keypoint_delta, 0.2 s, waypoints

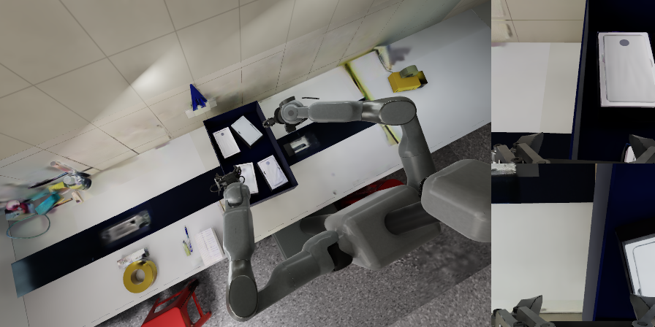R 134 1101 538, -16 93 32, -89 0 -45, 89. L -106 1100 269, -27 78 56, 90 0 44, 89. Camera 1400, 0 96 27, 100 0 0

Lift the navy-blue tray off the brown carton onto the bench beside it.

R503502488498501498498499498 L494508501504499499503502501
